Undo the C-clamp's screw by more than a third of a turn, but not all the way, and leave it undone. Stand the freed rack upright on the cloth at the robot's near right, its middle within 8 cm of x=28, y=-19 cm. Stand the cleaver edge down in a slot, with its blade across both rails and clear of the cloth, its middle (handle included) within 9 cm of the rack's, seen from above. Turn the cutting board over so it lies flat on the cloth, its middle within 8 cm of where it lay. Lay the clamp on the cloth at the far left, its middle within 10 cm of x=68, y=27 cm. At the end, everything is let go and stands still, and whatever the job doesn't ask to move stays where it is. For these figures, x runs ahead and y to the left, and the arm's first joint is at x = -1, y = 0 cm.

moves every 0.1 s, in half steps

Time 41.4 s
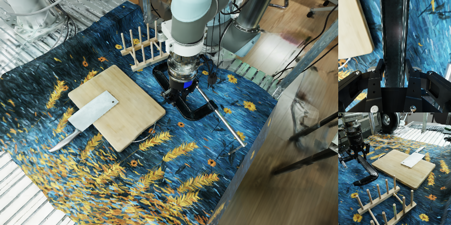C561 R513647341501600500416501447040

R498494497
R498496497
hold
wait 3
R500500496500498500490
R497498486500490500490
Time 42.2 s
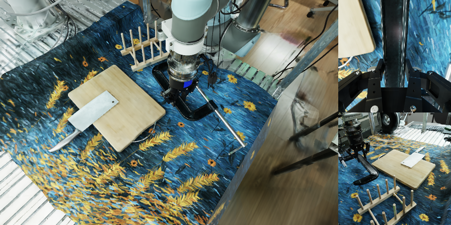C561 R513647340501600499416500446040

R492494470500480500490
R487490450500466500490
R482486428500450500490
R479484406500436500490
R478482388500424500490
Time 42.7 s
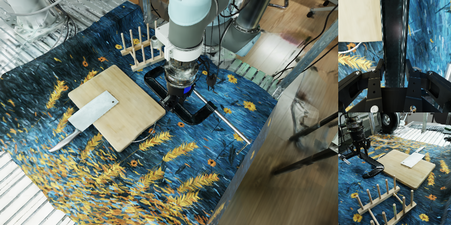C561 R510645332500600499428500431040

R479484369500414500490
R480488352500404500490
R485494340500398500490
R489502331500392500490
R496510323500388500490
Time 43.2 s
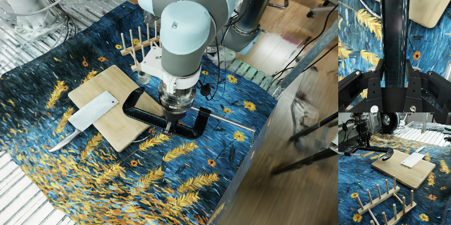C561 R507643310501600499470499405040

R502518322500386500490
R509526322500388500490
R517534327500390500490
R523538335501394502490
R527542345501400502490
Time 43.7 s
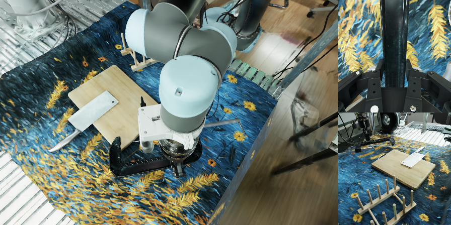C561 R509646283501600499527499404040

R530544359501408502490
R531544377501418502490
R529542396500428500490
R524536417500442500490
R519528441502458499490
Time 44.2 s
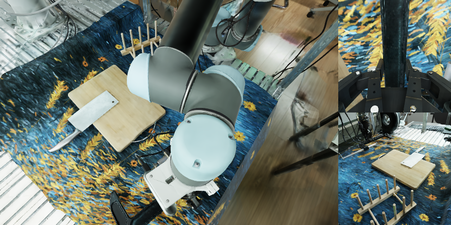C561 R513652265501600499564499423040

R513518463502474499490
R507512480502486499490
R504508491500492500490
R502504496
hold
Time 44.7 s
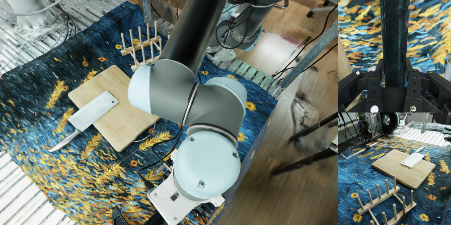C561 R514653261501600499570499429040

hold
R501504502
hold
hold
hold
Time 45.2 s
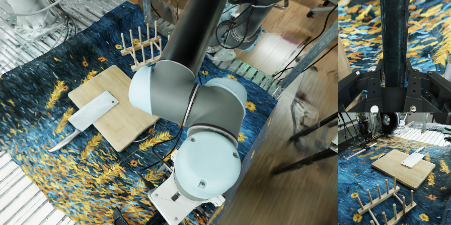C561 R514654261501600499571499429040

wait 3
R498512501
R496536500
R496550500
R497546502
R497536502
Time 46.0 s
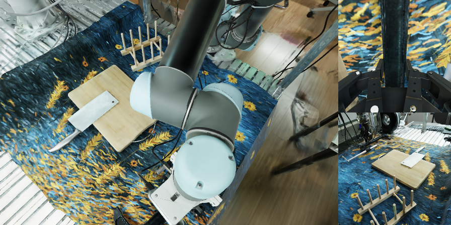C561 R514658261501600499571499429040

R498522501
R498512501
R498508501
R498504501
R498504501
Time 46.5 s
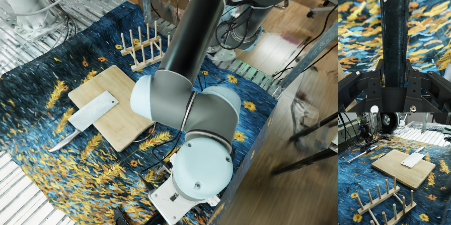C561 R514660261501600499571499429040

hold
R500502500502500499515
R500500500502500499515
R500500500502500499515
R501500502502500499515
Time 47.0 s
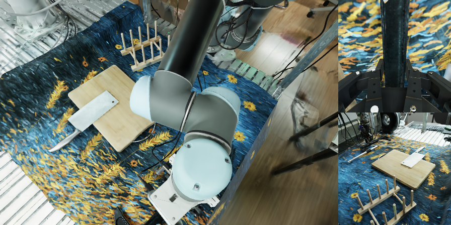C561 R514660261501600499571499429048

R501486502502500499514
R503474501
R503450501
R503428501
R502412499500500500494
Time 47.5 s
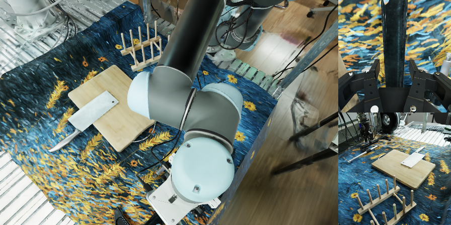C561 R513656261501600500571499429055

R502398499498500501494
R502418499498500501494
R503442501
R501464502
R501480502
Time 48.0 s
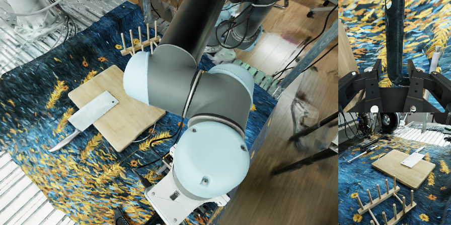C561 R513645261501600500571499429049

R503488501
R502492499
R502494499
hold
hold
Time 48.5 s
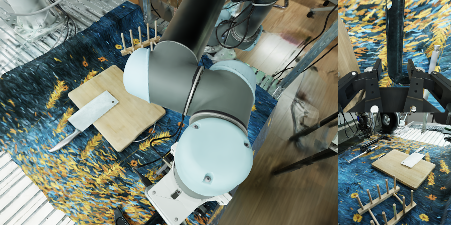C561 R514644261501600500571499429049

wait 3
R476502507
R417502524500498500500
R329502556500494500500
R237502599500492500500
R270502589500492500500
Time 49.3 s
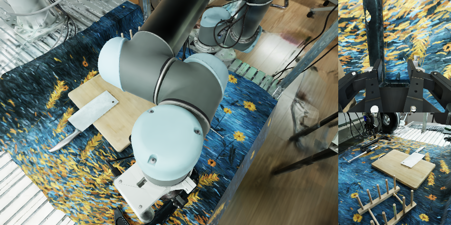C561 R497644267501600500572499430049

R219500630500490500500
R291500603500494500500
R246500644500492500500
R308502616500494500500
R272502657500492500500
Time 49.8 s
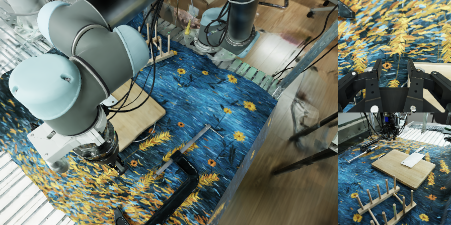C561 R461644284501600500575499433049

R329502625500494500500
R309502654500492500500
R316500662500492500500
R340500648500492500500
R386500611
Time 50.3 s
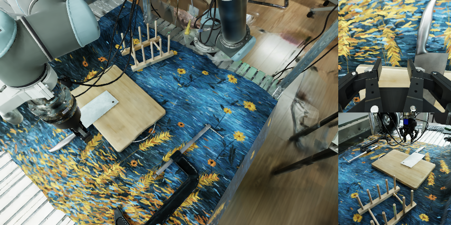C561 R433644306501600500577499436049

R430502572
R463502540
R481502520
R492502509
R496502505
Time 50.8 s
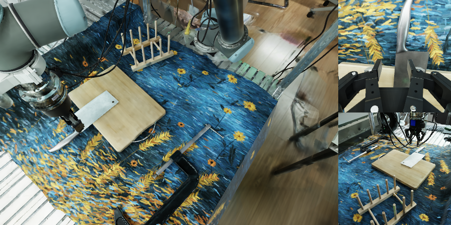C561 R426644313501600500578499437049

hold
hold
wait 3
R480532486
R442596462
R422632452
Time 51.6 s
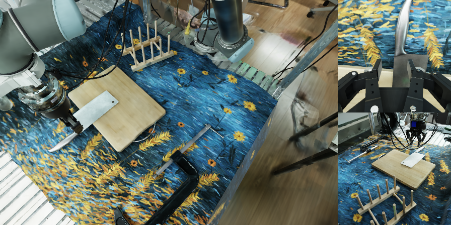C561 R425646313501600500578499437049

R431618459
R449586471
R472552484
R486528492
R493514495
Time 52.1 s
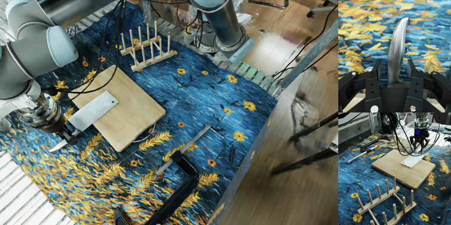C561 R417660308501600500578499437049

R496508498
R497504499
hold
hold
hold
hold
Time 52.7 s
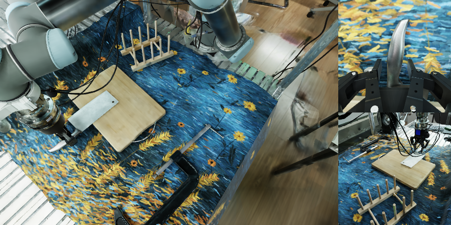C561 R416661307501600500578499437049

R501498502500500500460
R501498502500500500460
R501498502500500500460
hold
R502498499500500500463
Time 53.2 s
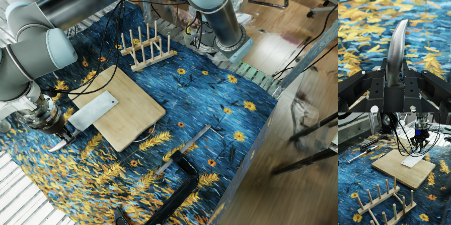C561 R416661307501600500578499437027

R502498499500500500473
R500498500500500500473
R500498500500500500473
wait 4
R510490501489500488490
R518478504480500477490
R526468506470500467490
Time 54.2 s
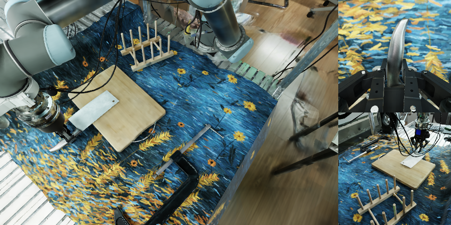C561 R417660308505600496578494438027

R531462510463502459490
R532458512459502457490
R533458513457502453490
R531456514457500453490
R528456516456500451490
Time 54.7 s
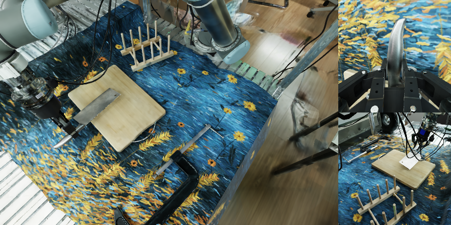C561 R423654310527593476573464442027

R526458517456500451490
R524462521456500451490
R522462522456502451490
R520464523456502451490
R517464525456502451490
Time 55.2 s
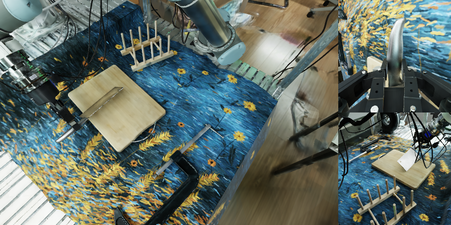C561 R427647313549576457560435454026

R516466528456502451490
R512468530457502453490
R511470531457502453490
R509472532457502453490
R509474532456502451490
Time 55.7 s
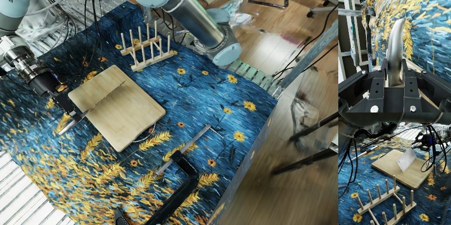C561 R429642317565550443541413471026

R507476533456502451490
R506478535456502451490
R511462535467498461490
R518448536475494473490
R531416542485486481490
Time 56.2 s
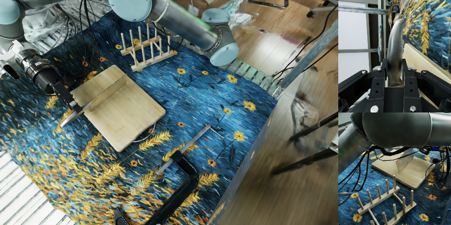C561 R431637322573523436521403489026

R545388550489478485490
R556366558491474489490
R562350564494470490490
R560358560495472491490
R554370554495474491490
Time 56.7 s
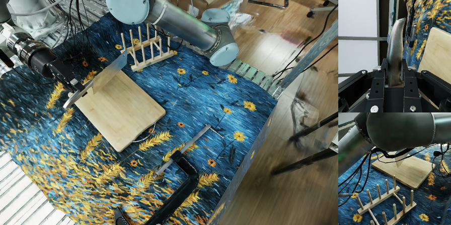C561 R439617331582516445516401496026

R541408539496482493490
R525442525497488495490
R515470514498494497490
R507486508
R504496502
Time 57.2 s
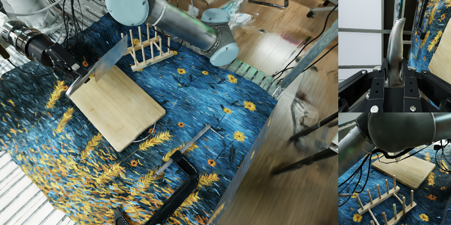C561 R443607335586513450514401498026

hold
hold
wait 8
R512500505501496502490
R545502523501482502490
R594506552503462501490
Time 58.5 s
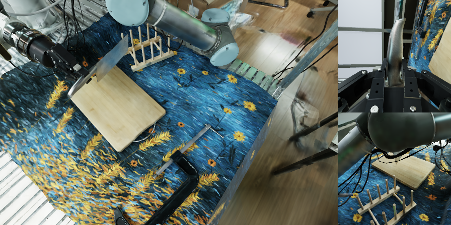C561 R444608335586513451514401498026

R644506588503440501490
R684508630503418498490
R704510669503402498490
R660508644501420497490
R652508667501414497490
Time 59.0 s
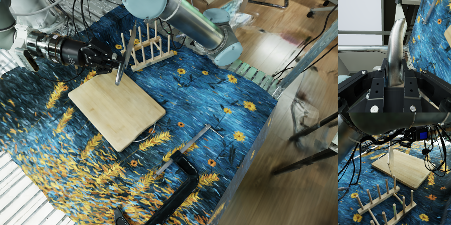C561 R470610354599512490513401502026

R639506683502410495490
R628506701502404495490
R608506703502404495490
R582506681502414495490
R554504640500432496490
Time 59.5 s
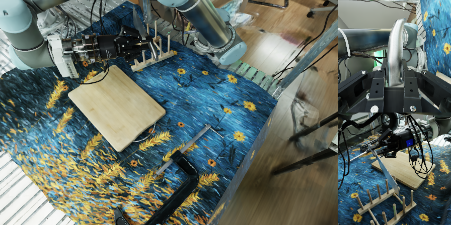C561 R488611381593509536508400506026

R530502593501456497490
R515500554499474498490
R507498528500486500490
R503498514500494500490
R501498506
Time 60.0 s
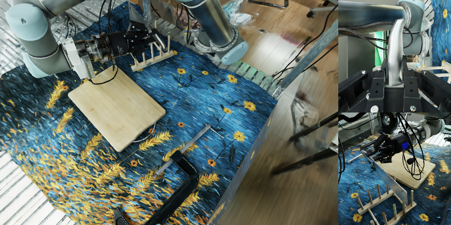C561 R491612390586508550506400507026

R502498503
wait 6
R497534499
R496608498
R500680500
R505700502
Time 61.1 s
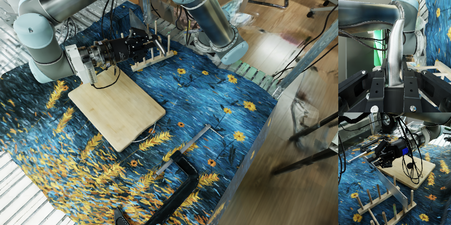C561 R491621390586509550506400507026

R506662503
R506608503
R505560502
R503530501
R502512499
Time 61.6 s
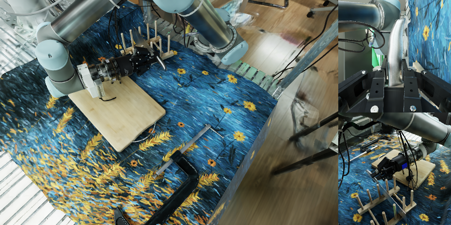C561 R492638391586509550506400507026

hold
hold
R496496500
R496494500
R496494500
R496494500498498501518
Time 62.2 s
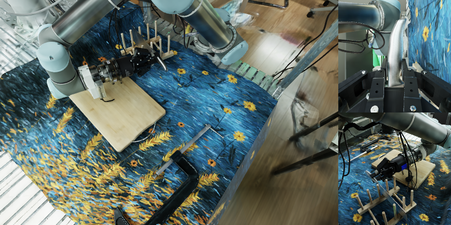C561 R492639391586508550505400506026

R496492500498498501518
R496492500498498501518
R496492500498498501518
R486488496498500501516
R480484489
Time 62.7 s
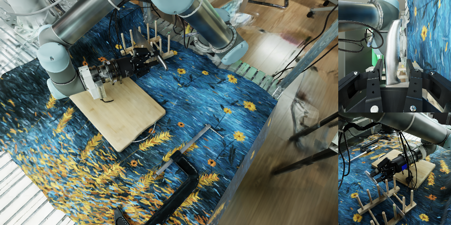C561 R492640391586508550506400507044

R471484485
R465486479
R462480478
R462474478
R469442481500500500492
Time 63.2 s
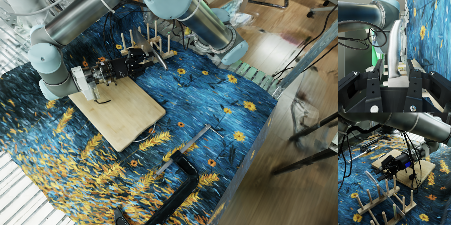C561 R487638388586509550506400507044

R475414484500500500492
R478378485500500500482
R479350487500500500482
R481342488500500500481
R482344489500500500484
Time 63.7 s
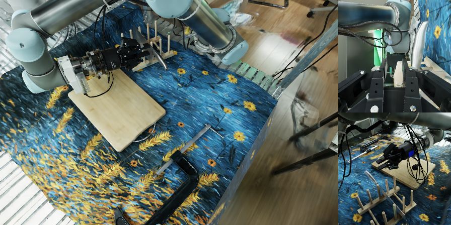C561 R483625386586508550505400507030

R489382493500500500491
R494418497500500500494
R497448499
R500468500
R500478500
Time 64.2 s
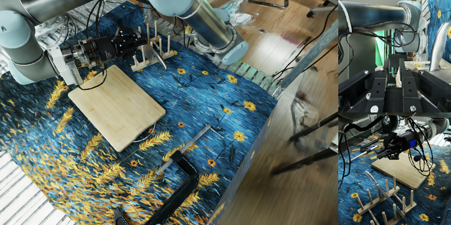C561 R482612385586508550505400507020

R502482499
R502486499
R502490499
R500494500
hold
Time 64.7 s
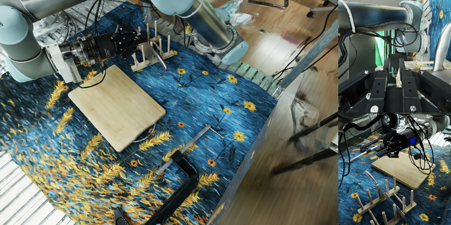C561 R482610385586508550505400507020

hold
hold
R500504500
R500504500
R500504500
R500504500
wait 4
R502504499501500502500
R504512495502498508500
R507524489505498518500
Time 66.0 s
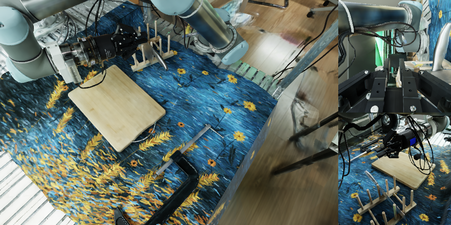C561 R482611385586509550506400507020

R510540481511498531500
R514556472515498542500
R515572462519500554500
R516586452521500566500
R515596441523504577500
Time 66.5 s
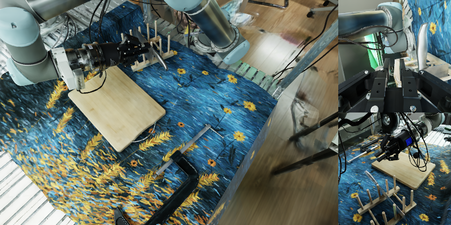C561 R484620380582523552528404499020

R511604430523508586500
R506608418522514591500
R501610405519518598500
R495608395516524601500
R491600383510530602500
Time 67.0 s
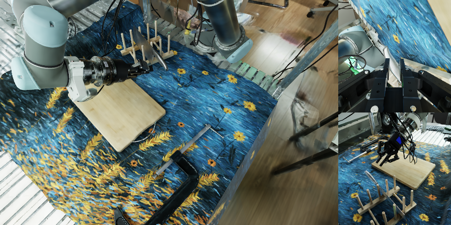C561 R485637368567554552569429485020

R490590372505538603500
R486578363497542600500
R486564354491548597500
R487550348485552591500
R491534346479554585500
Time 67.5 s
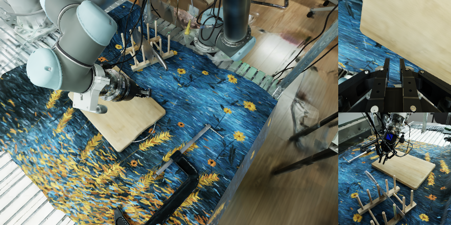C561 R483649350543580541589467469020

R494518347474556579500
R498504351469554571500
R504490357467552563500
R509480366466550554500
R511472378466546545500
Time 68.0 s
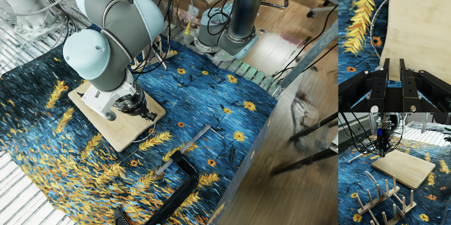C561 R483651326515597518583497445020

R514468391468542537500
R515468409470534528500
R514470428473528522500
R510476448481520515500
R506482467487512510500
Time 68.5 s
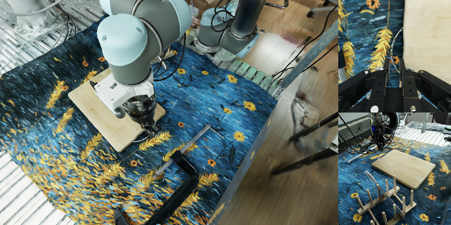C561 R485647313503600502573500431020

R504488482492508507500
R501492490495504503500
R502494495
R501494497
R502496499
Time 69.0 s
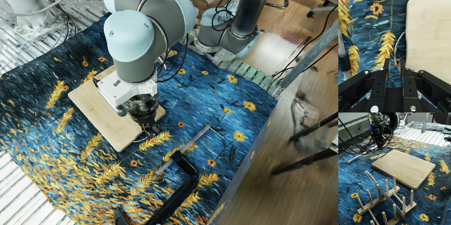C561 R485646311501600499571499430020

hold
hold
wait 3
R497532499
R497590502502498499500
R497618502
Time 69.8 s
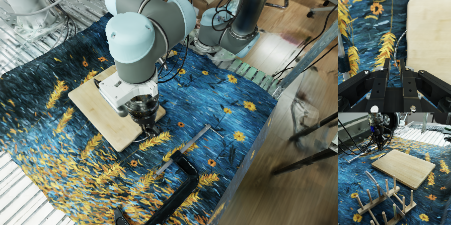C561 R485649311501600499571499430020

R498606504
R498576504
R499544503
R499524503
R499512503
